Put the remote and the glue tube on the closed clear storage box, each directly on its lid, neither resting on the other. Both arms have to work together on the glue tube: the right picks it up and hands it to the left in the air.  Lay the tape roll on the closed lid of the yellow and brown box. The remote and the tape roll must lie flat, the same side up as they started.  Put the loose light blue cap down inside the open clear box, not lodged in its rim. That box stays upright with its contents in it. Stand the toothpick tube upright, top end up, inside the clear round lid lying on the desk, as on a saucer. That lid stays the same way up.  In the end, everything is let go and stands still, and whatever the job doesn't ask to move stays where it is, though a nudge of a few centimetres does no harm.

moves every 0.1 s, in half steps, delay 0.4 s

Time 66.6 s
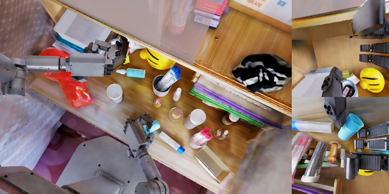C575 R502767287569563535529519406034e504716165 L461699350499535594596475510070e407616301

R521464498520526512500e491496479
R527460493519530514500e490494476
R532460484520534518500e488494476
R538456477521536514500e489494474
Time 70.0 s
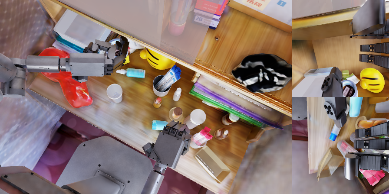C575 R526755273529596507428526436032e485705155 L461699350499535594596475510070e407616301

R496504501e497498503
hold
hold
hold
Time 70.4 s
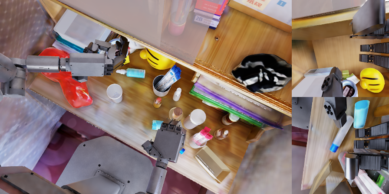C575 R522761275515599503430513430032e482703159 L461699350499535594596475510070e407616301

hold
R502508501502500499506
R502514501504500499506
R504516499
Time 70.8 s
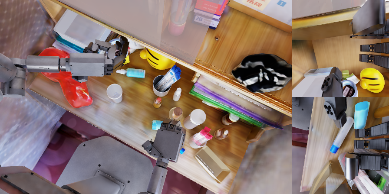C575 R521762275514599503430512430032e483704159 L461699350499535594596475510070e407616301

R504514499502500501500
R504512501
R502510501
R502510501502500501500
R502510501e527514493
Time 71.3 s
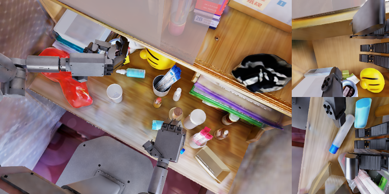C575 R522764275514599505430514430036e487707158 L461699350499535594596475510070e407616301

R502508501
R500508500
R500506500502500499500
R501504498
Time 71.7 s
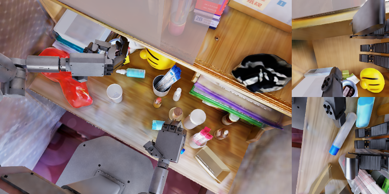C575 R523766275514599506430514430036e491709157 L461699350499535594596475510070e407616301

R501504498
R500506500
R500506500
R500504500
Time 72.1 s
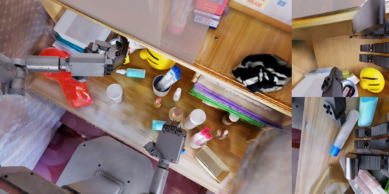C575 R523768275514599507430515431036e495711156 L461699350499535594596475510070e407616301

R502504501
R500504500
R500504500
R500506500
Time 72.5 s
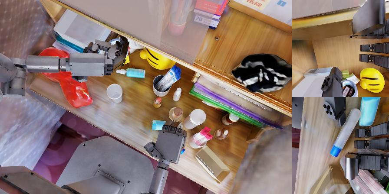C575 R523769275515599507430515430036e496712156 L461699350499535594596475510070e407616301

R500506500
R500504500
R500504500
hold
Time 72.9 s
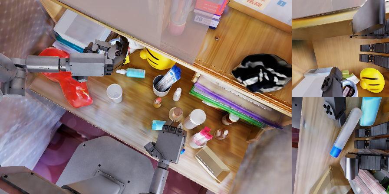C575 R524770275515599507430515430036e497712156 L461699350499535594596475510070e407616301

hold
hold
hold
hold
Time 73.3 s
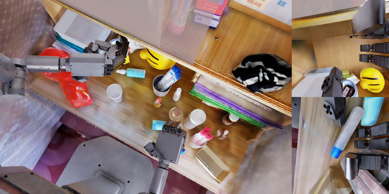C575 R524771275515599507430515430036e498712156 L461699350499535594596475510070e407616301

R500500500500500500477
R500502500500500500477
hold
hold
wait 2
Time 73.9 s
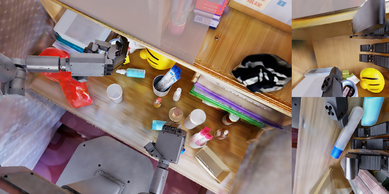C575 R524771275515599507430515431020e498713156 L461699350499535594596475510070e407616301

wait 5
R496480507507502510500e504502495
R484430520526506532500e516506482
R465378528544508556500e530508467
R453352520549506570500e538510461
R454360508543502568500e535506464
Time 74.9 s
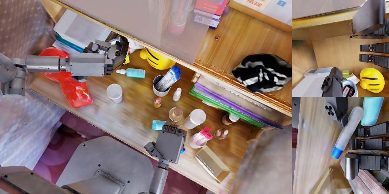C575 R523770275513599508429515431018e499713155 L461699350499535594596475510070e407616301

R465410498528500547500e524504475
R488466497510500517500e511502491
R501496498
hold
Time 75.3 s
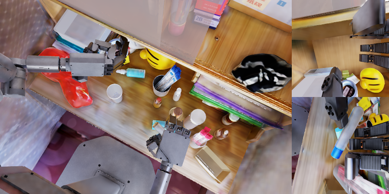C575 R514740281466584543422501437018e505715150 L461699350499535594596475510070e407616301

hold
hold
L506500500502504499500e499506504
L521500498509510496500e501518511
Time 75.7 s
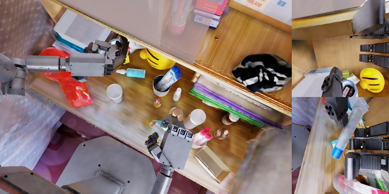C575 R512735280459579546422497437018e507715147 L461699350499535594596475510070e407616301

L542500491519520493500e502536515
L557500483529530487500e505554520
L563504470537536486500e504570522
L559510452542542485500e503578519
L550516433545548481500e502588515
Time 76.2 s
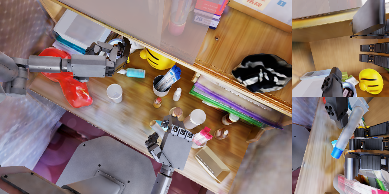C575 R512735280459579546422497437018e507715147 L466699349508527596596473500070e407620302

L535528412547552482500e499594510
L516540390547556482500e496594505
L499548377545558481500e492592498
L481552374538556482500e491584493
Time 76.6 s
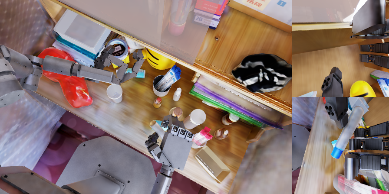C575 R512735280459579546422497437018e507715147 L478699341535497593588467466070e408633306

L466552378530550483500e491574489
L459548393525544486500e491560487
L465538419517534490500e493544490
L476524452507520496500e495526495
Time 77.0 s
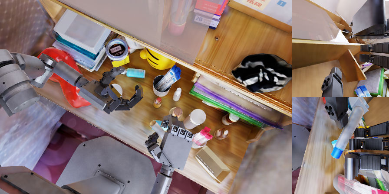C575 R512735280459579546422497437018e507715147 L481707317566460563559476423070e407652307

L490508483502506499500e499510498
hold
hold
hold
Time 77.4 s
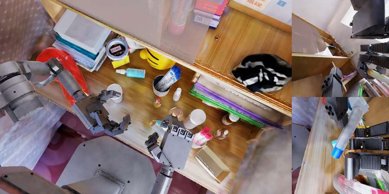C575 R512735280459579546422497437018e507715147 L473715297576445534532486406070e405664305

hold
R486490515504498509500e499502512
R451460549514490533500e495508540
R414420584524482556500e490510572
R395384599530476571500e489508592
R397364592531472573500e489502597
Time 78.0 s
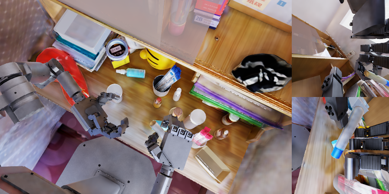C575 R512735280459578546422496437018e507715149 L473716296576444532530487406070e405665304

R416370570526474561500e491496583
R447412539514482537500e494496552
R480466513504492514500e498498520
R497494503
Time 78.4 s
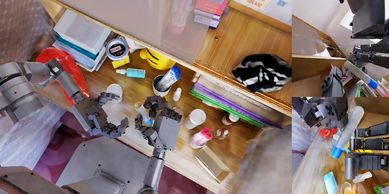C575 R494716297424542549439477424018e506716162 L473716296576444532530487406070e405665304

hold
hold
hold
L509494507499502498478
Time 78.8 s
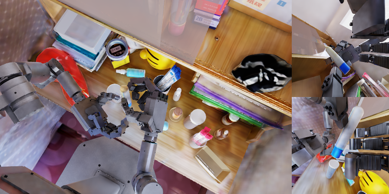C575 R483700305411517542455473415018e505716173 L473716296576444532530487406070e405665304

L516488511497502495478
L510490507497500495506
L512490510497500495500
L515486513497502495500
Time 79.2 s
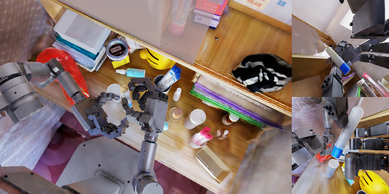C575 R483700305411517542455473415018e505716173 L473716296576444532530487405057e405665304

L510490507
L510490507
L516486511499500498500
L512490508
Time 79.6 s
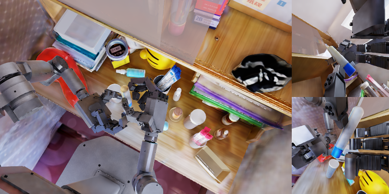C575 R483700305411517542455473415018e505716173 L476713298574441532529484405047e403668305

L513490506
L519486507
L513490506
L504496501
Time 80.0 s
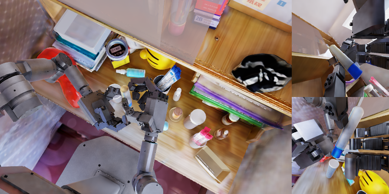C575 R483700305411517542455473415018e505716173 L479710300573440533528482406047e402669306

hold
hold
hold
L500500500500500500466
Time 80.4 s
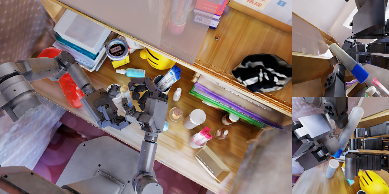C575 R483700305411517542455473415018e505716173 L482708301573440533528482406047e402670306

L500500500500500500466
hold
hold
hold
hold
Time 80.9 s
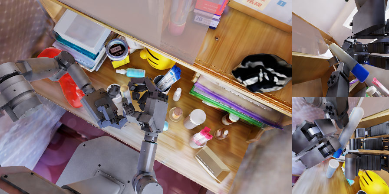C575 R483700305411517542455473415018e505716173 L482708301573440532528483405025e402670306

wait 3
R501500498500500500535
R500500500500500500535
R500500500500500500512 L500500500500500500511
hold
hold
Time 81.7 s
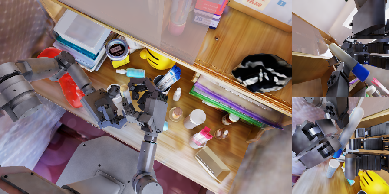C575 R483701305411517542455473415025e505716173 L482708301574440532527483405018e402670306

hold
hold
hold
hold
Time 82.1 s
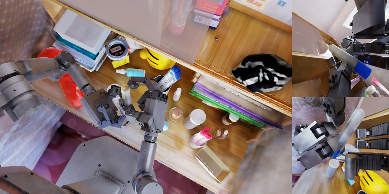C575 R483701305411517542455473415043e504716172 L482709301574441532527483405016e402670306

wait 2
R512496495500506500500e490498491
R544488477500518500500e464490465
R590486453496532501500e438476439
R632498431488544499500e421462426
R650516418482550497500e420452430
R638526416480544497500e435452444
R592522439487528496500e462468466
R532512476494510500500e485486487
